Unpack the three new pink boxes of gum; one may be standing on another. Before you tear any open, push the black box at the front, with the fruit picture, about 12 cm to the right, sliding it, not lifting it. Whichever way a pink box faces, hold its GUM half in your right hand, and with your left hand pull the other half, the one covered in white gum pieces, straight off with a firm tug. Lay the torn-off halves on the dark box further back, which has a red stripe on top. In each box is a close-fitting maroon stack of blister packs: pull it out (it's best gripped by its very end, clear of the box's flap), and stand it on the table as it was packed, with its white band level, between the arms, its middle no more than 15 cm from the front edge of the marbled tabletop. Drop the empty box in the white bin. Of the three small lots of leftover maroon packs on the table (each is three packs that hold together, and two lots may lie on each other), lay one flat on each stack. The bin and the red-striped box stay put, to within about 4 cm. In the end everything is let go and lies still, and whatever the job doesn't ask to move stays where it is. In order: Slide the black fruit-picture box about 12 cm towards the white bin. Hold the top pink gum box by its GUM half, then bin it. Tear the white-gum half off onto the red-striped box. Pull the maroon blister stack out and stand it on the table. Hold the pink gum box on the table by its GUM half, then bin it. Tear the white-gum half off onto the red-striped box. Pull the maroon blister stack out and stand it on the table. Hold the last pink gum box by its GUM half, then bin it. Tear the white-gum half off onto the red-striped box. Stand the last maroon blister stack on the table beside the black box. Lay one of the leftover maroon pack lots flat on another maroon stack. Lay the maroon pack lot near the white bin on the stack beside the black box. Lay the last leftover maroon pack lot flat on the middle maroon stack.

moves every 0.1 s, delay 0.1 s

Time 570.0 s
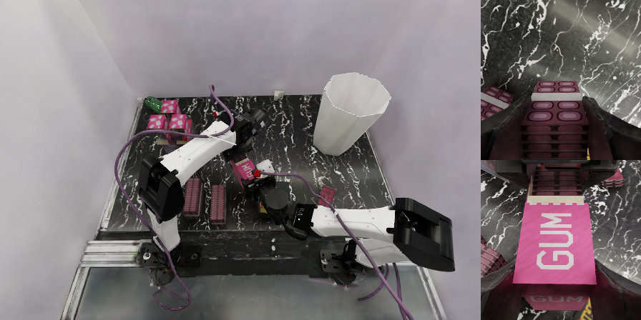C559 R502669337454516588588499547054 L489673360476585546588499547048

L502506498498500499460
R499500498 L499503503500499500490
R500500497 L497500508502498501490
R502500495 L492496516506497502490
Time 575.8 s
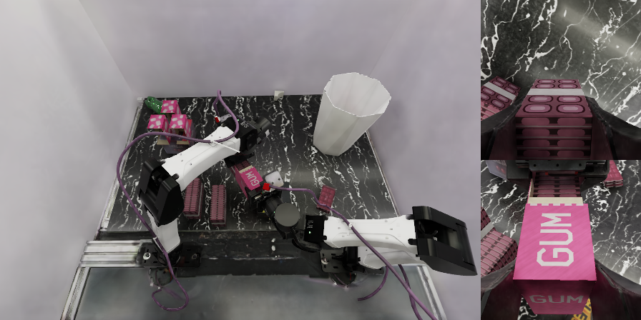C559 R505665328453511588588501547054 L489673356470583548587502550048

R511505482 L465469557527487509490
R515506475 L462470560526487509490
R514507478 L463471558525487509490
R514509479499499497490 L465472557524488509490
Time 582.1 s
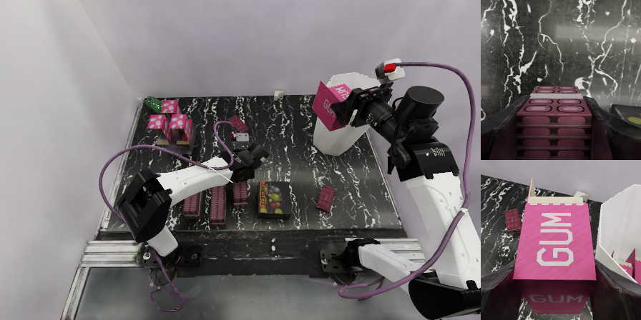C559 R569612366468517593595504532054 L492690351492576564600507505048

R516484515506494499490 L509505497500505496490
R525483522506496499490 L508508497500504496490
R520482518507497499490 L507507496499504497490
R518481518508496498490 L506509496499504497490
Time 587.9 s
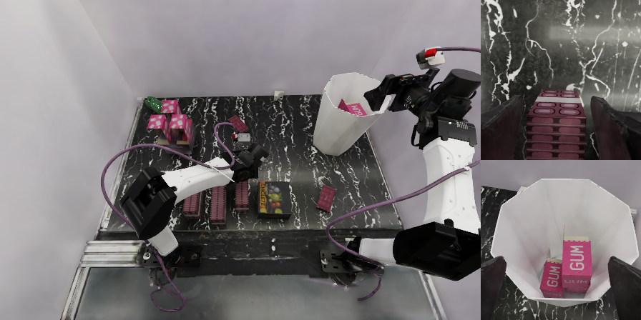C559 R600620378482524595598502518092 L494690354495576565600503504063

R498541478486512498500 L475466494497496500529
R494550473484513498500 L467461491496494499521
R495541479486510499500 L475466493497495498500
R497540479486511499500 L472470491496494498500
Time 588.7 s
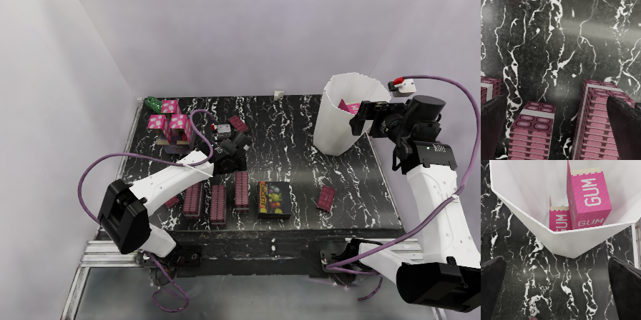C559 R592637364498542591600500502092 L476676351486579560598505518092

R499543478487513501500 L466485485494492497500
R496551473484514501500 L458488483493490497500
R497542478487511501500 L466491484494492497500
R499542478487512500500 L465496482493492497500
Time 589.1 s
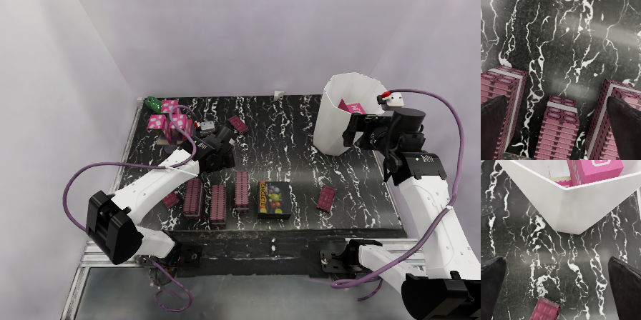C559 R589645358505550587600501494092 L466671349482580557596502528092

R499543478487512500500 L464503480491492497500
R496551474486513500500 L457506478490490497500
R497542479487510500500 L466504481492493497500
R499542478488512500500 L468504480492494497500
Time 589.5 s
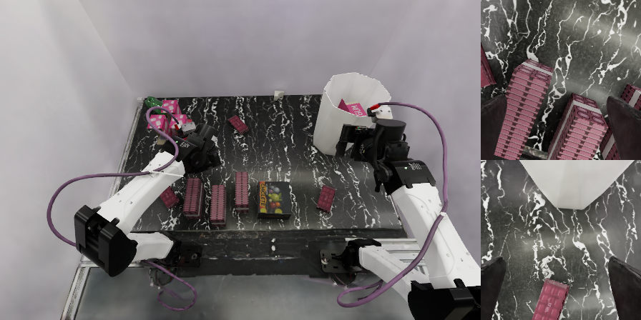C559 R586655352510557582599501487092 L454671346477583551592502539092

R500542477488513500500 L467506480492494497500
R497550472487513501500 L460510479491493497500
R499542477488511500500 L469508481492496498500
R500541477488512500500 L473512482492497497500
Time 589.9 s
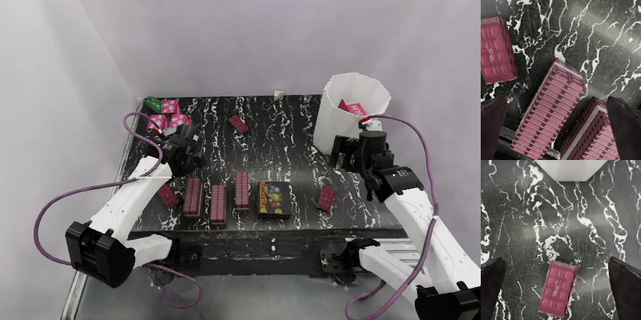C559 R583663347514562577598502480092 L444673343473585546587501549092

R500541476488513500500 L473517483492498496500
R496549471486513500500 L466524482492495496500
R500542475488511499500 L476517487495497496500
R502539476489511499500 L483516492497500496500
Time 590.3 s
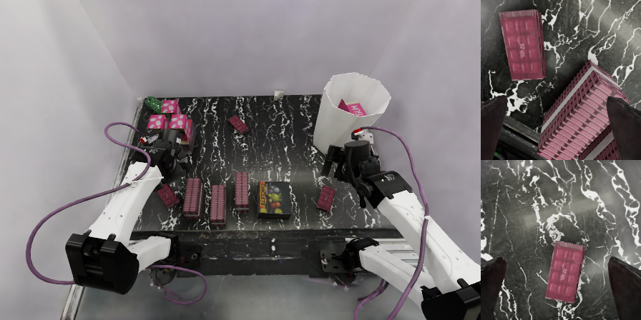C559 R579674340518570570596503472092 L431679337469588535581505559092

R503535478490511499500 L487516496499501496500
R502537477489511498500 L485520496499500496500
R502535477489509498500 L486518496499500496500
R505530480490509497500 L491512500500502496500
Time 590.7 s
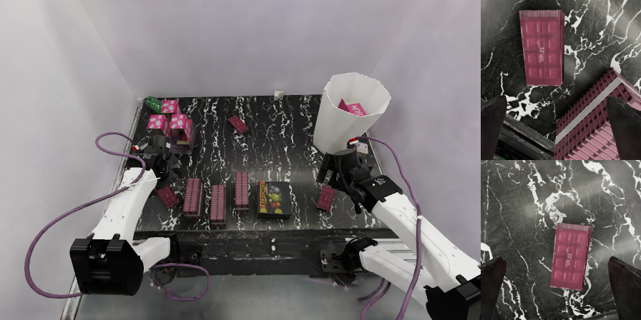C559 R577680336520573565594505465092 L426685335469590532579505562092

R507528482491508496500 L494509502501502496500
R507526483491507496500 L496508501501502496500
R507525484491506495500 L497509500500502497500
R508524485491505495500 L498508500500502497500
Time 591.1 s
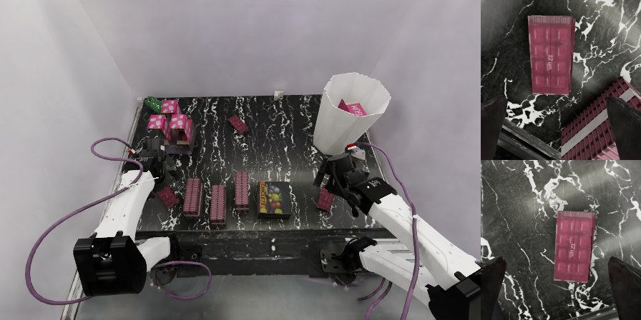C559 R576684334521575562592507461092 L423688334470590531577504563092

R508523485491505494500 L498507500500503497500
R508523485491505494500 L497507500500502497500
R508523485491504494500 L497508499500502497500
R510520486492504494500 L499505500500502497500
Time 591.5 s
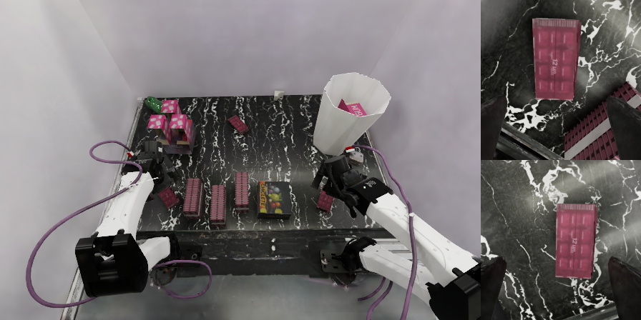C559 R575686332521577560591507459092 L422690334470590531577503564092

R511518487493503494500 L501503500500503497500
R511515488493503493500 L502501501500503497500
R511515489493502493500 L502501501500503497500
R511514489494502493500 L503501500500503497500
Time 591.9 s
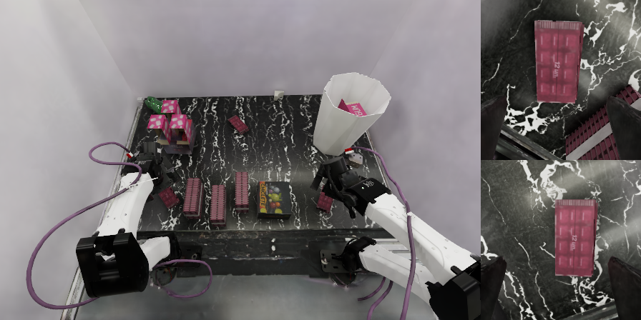C559 R575687332522577559590507458092 L421691334470590531577503564092

R511514489493502493500 L503501500499503497500
R510512490494502494500 L503501500499503498500
R507508493496501496500 L502501500
R504504496498501498500
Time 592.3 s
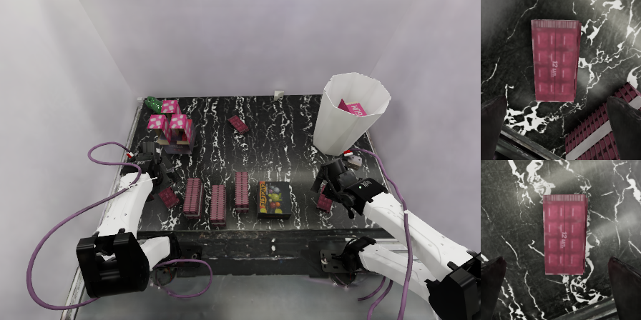C559 R577690329527579555590500456092 L422691334473591532578502562092

R502501499
hold
hold
hold
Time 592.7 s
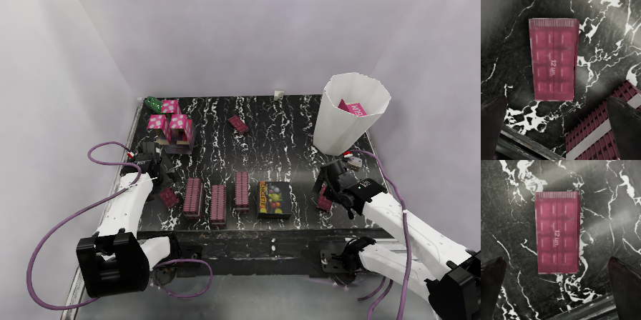C559 R578691329528579554590499456092 L422691334473591532579501562092

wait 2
R499499501
R499499501
R498499501
R498499501
R499499501 L498510501
L497522502
R499498501 L495536503
R499499501 L495544504
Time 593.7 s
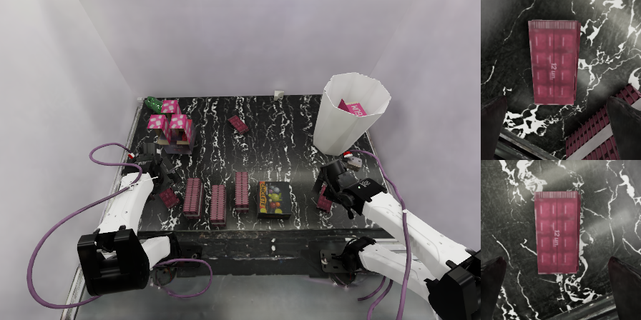C559 R578691329528580554590499456092 L422696334473592530578503562092

R499499501 L495538507
L497529511504502501500
R499499501 L498515512506502501469
R499499501 L499506511506502500469
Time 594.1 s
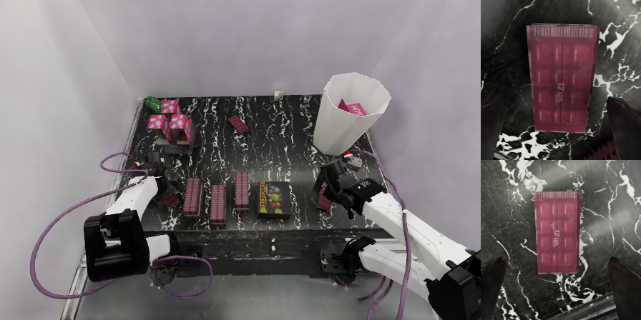C559 R578691329528580554590499456092 L421708333473592528578504562083

R499499501 L499501507504501500478
R499499501 L500500504
R499499501 L501501501
R499499501
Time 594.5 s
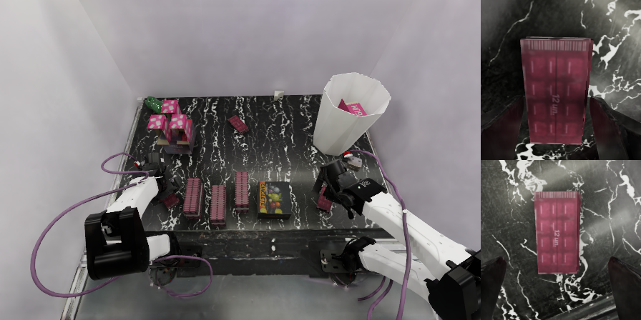C559 R578691329528580554590499456092 L420708335473591531578502562062

R499499501
R499499501 L501501500500501500460
L501501500500501500460
L501500500500501500460
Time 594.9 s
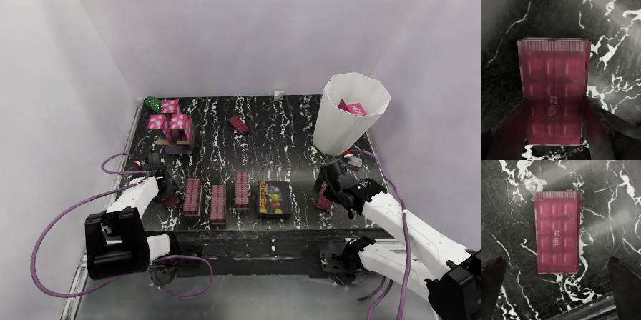C559 R578691329528580554590499456092 L420708335473591531579502562049

L501500500500500500460
L500500500500500500460
L500500500500500500460
L500490499
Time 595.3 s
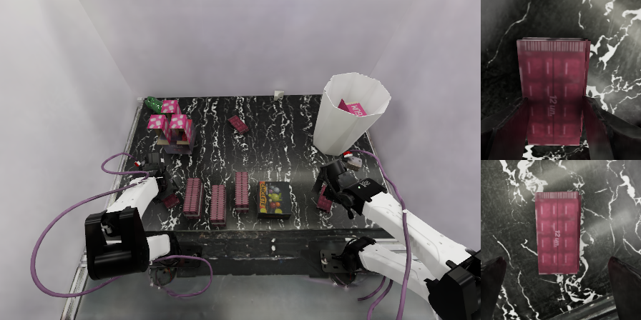C559 R578691329528579554590499456092 L420708335473591531579502562049

L501480499
L504460499500503500490
L508441500501505500490
L514427500502509500490
L522425493499513500490
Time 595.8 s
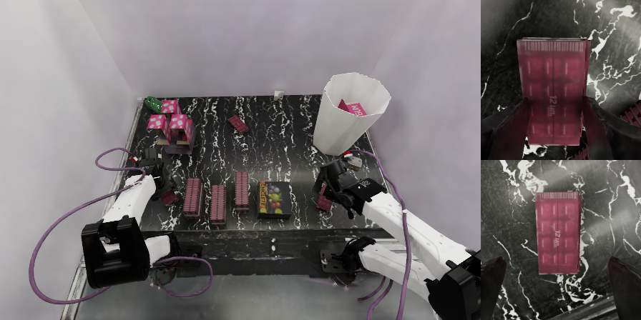C559 R578691329528579554590499456092 L421698336474590534580501560049

L531438484496519500490
L537451479493523500490
L540471476493525500490
L540482477494526501490
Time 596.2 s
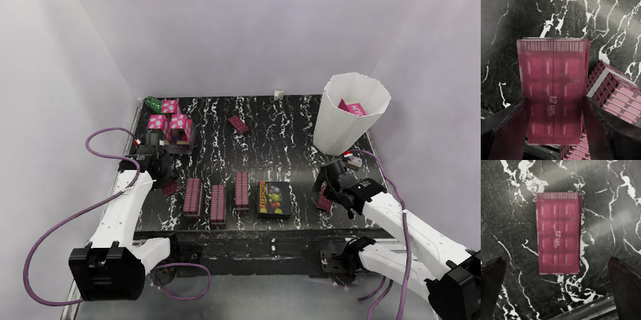C559 R577691329528579554590499456092 L432678336482590541592500540049

L539490481496526501490
L537491485498525501490
L526492491499517500490
L521495493500515500490
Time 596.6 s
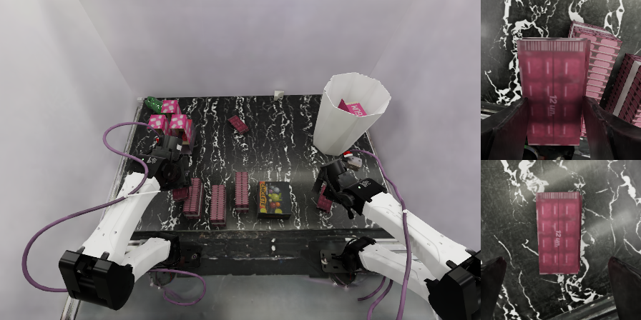C559 R577691329527579554590499456092 L443677332491591540599502517049

L518497494500512500490
L518499494501512500490
L514499495501510500490
L507503497501506500490
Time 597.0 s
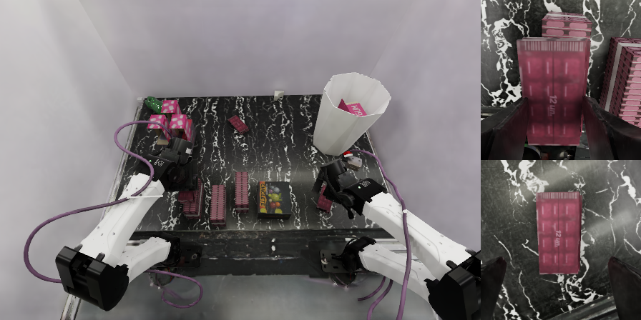C559 R577691329527579554590499456092 L449678330497591541600502504049

L503505500
L502507500
L502506501
L503505502
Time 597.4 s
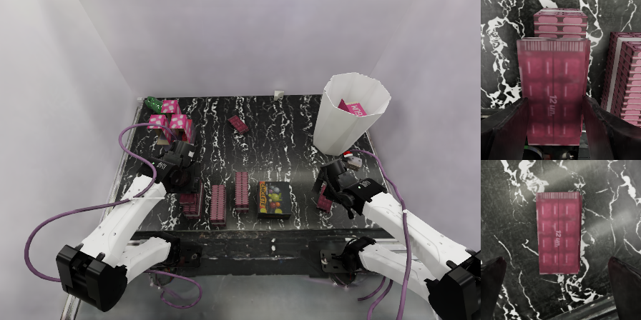C559 R577691329527579554590499456092 L449681329497592540600503501049

L503505502
L503504502
L503501502
L503498502
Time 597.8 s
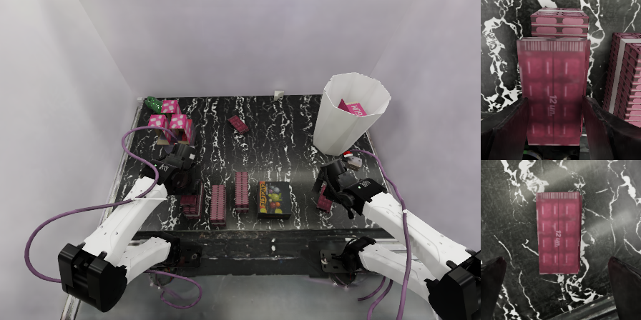C559 R577691329527579554590499456092 L449683329497592540600503500049

L503496502
L502496501
L502497501
L501497501
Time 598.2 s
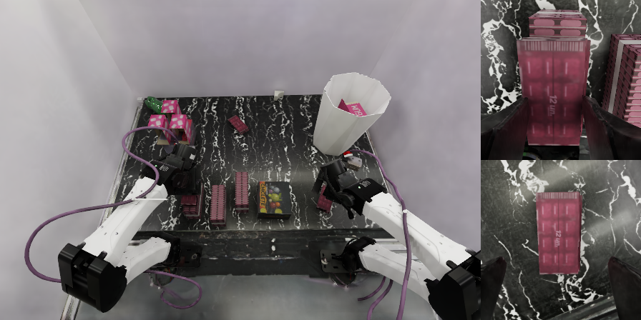C559 R577691329527579554590499456092 L450683329498591541600502500049

L501498501
hold
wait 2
R501508502 L500503500
R502516504 L500506500
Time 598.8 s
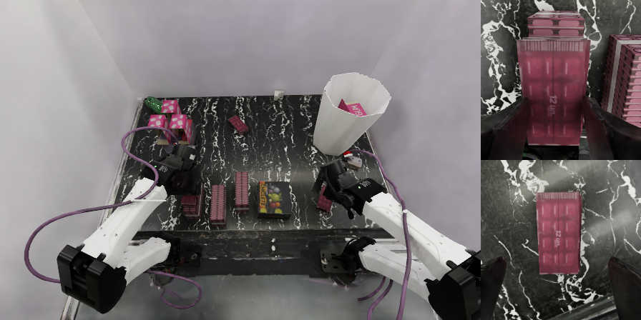C559 R577691329527579554590500456092 L450682329498591541600502500049

R503528506 L500510500
R505540505 L500512499
R507545504497499498500 L500509499
R505542506498498498500 L500505500
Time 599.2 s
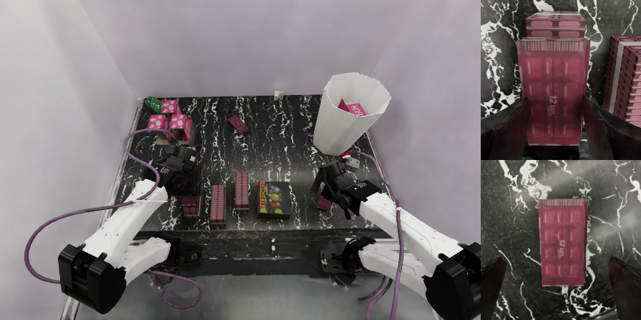C559 R578698331527580554589500455092 L450684329499591542600502500049

R503534506 L500505499
R502529505 L500505499
R502520502501499500469 L500505499
R503513500500499500469 L499505499
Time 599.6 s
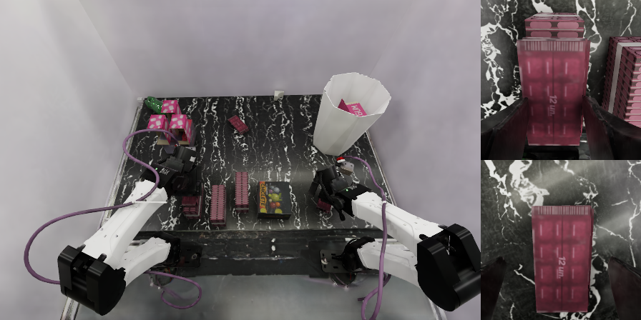C559 R578706333527579555590500456084 L450684329499591542600501499049

R504509498499499499478 L499505499
R504509496 L499505499
R505510494497500498500 L499505499
R505510493497500498500 L499505499
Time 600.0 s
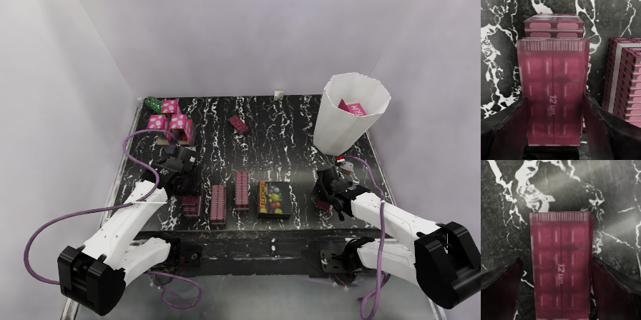C559 R578706334526578557590502457062 L450684330499590543600501499049

R505510493497500498500 L499505498
R504507494498500499460 L499505498498500500524
R502503497499500499460 L499505498498500500524
R501500499500500500460 L499505498498500501523
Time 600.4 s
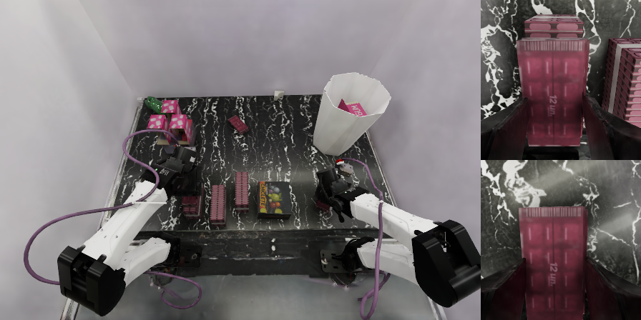C559 R579708333527579555590499457049 L450686329499591542600501499069

R501500499499500500460
R500500499500500500460 L500495502
R500500499500500500460 L500495502
L500495502
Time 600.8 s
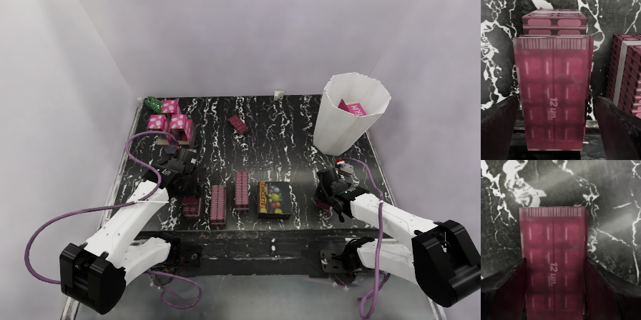C559 R579708333527579555590500457049 L450687329499591541600502499071

R500492499 L500487501
R500483499 L500479500
R487469499500498500490 L498471498
R473456502500496500490 L496469495
R462453505501495500490 L486474493498500501521
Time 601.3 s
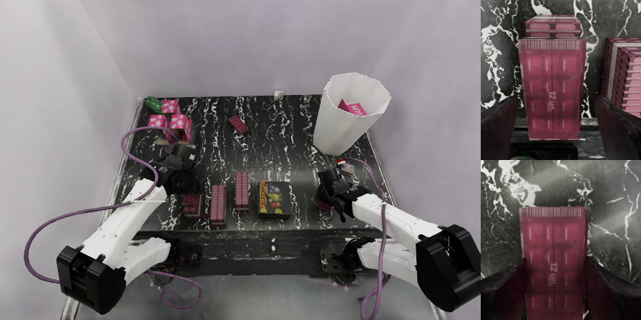C559 R576703332525580555591499460049 L450680330500590543600501499071

R461459502501496500490 L476479493497500501521
R468469497499498498490 L469483493497500501515
R482482495498501497490 L477487492
R481479498500501497490 L480487493499504500500
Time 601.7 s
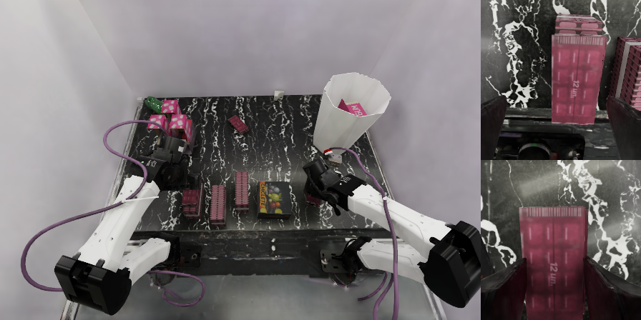C559 R564693333519580557595501468049 L443675330497591542600502503092

R477475500501501498490 L479486495499505500500
R469469502502499498490 L472485497499504499500
R475474503 L480487497500504500500
R477476502502500498490 L486490497500505499500
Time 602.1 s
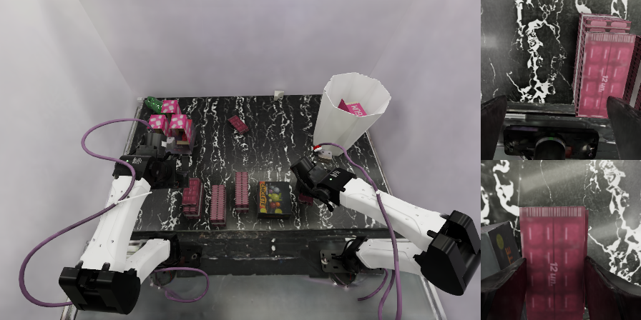C559 R553686334516580558596501473049 L434671331496591542600502505092

R476477500501500498490 L491493496499506499500
R468472502501498498490 L488491498499505499500
R474477502 L490492498499504499500
R475480501502499498490 L496495498499504499500
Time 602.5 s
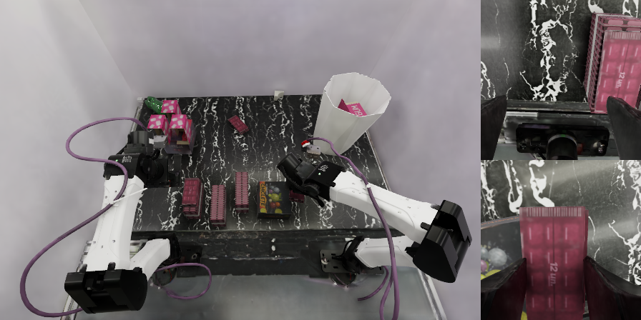C559 R543681334513580558597501478049 L430669331497591542600503503092

R473483500502499498490 L501498497499504499500
R464480502502497498490 L503498497499503499500
R471482502503498499490 L502498498
R472485502503498499490 L502498498
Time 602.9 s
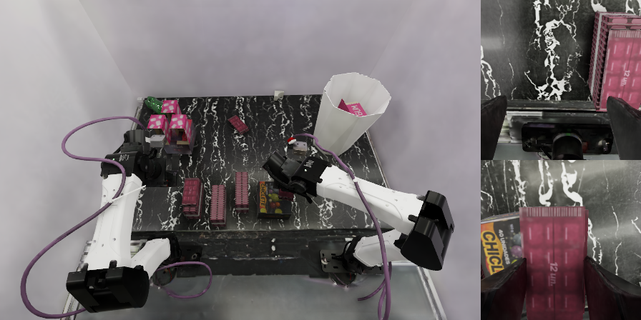C559 R532678334510581558599500483049 L430669330498591541600503500092

R471487501502498498490 L502498499
R461487503502497498490 L501499499
R469489502503497499490
R470491502503497499490
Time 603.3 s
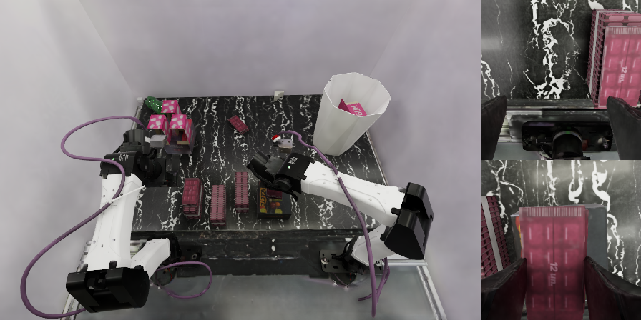C559 R521676335507581559599499488049 L430668330499591541600502499092

R470492501503497499490
R458491504503496499490
R467493503503497499490
R468494501503497499490
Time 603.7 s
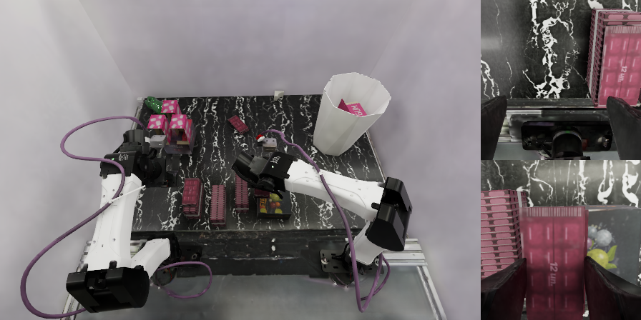C559 R510676335504581559600499494049 L430668330499591541600502499092

R472493501503497499490
R468490502503497500490
R472492502503497500490
R481498500502498499490
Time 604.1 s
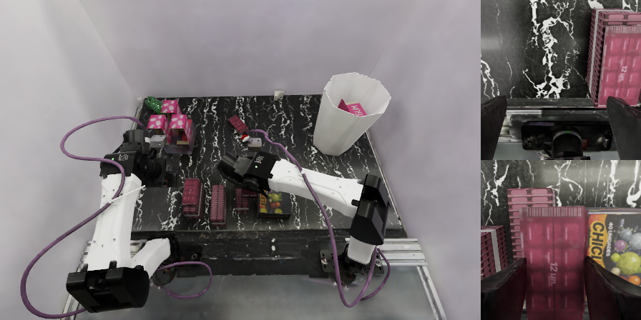C559 R501676336501580560600500498049 L430668330499591541600502499092

R488502500502499498490
R491504501502499498490
R490504501503499499490
R491500501503499500490
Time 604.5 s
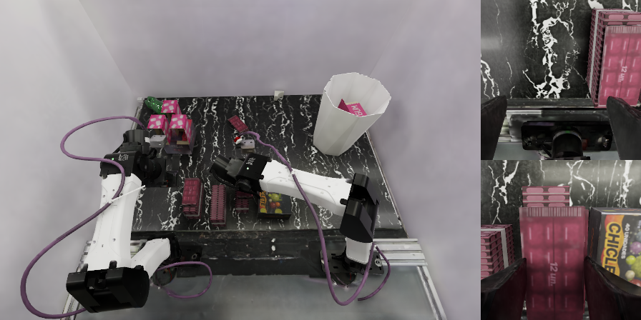C559 R499679335502581559600498499049 L430668330499591541600502499092

R492499502503499501490
R494501502503500500490
R495504502503500500490
R496507501
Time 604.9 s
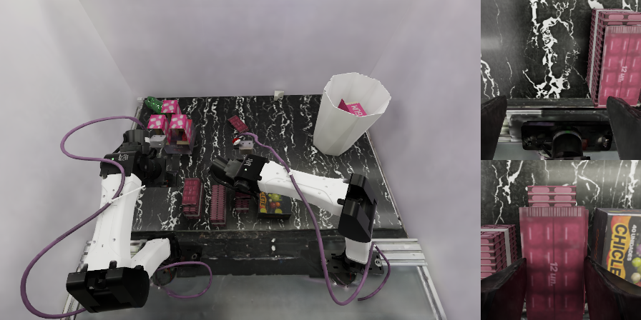C559 R497680336501581559600499500049 L430668330499591541600502499092

R497507501
R498504501
R498501501
hold
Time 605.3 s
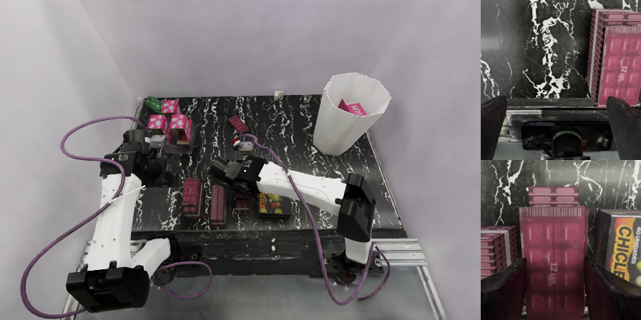C559 R497681336500580559600500500049 L430668330499591541600502499092

hold
hold
R499505501
R498509503
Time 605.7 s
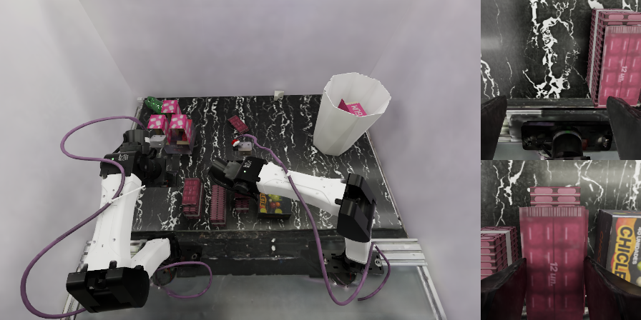C559 R497682336501580560600499500049 L430668330499591541600502499092

R498512504
R498513505
R498509504501500500524
R499504504501500500524
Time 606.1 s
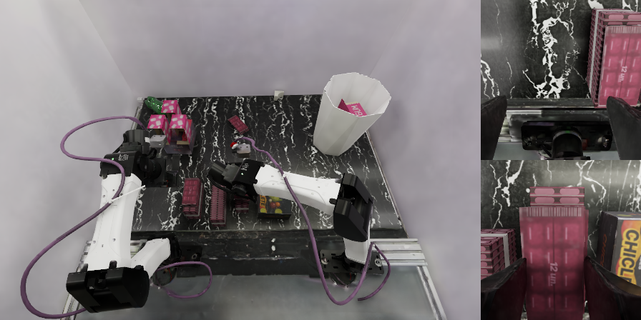C559 R496685336501579561600499500049 L430668330499591541600502499092

R500502502501500500523
R501501502
R502501501
R502500501
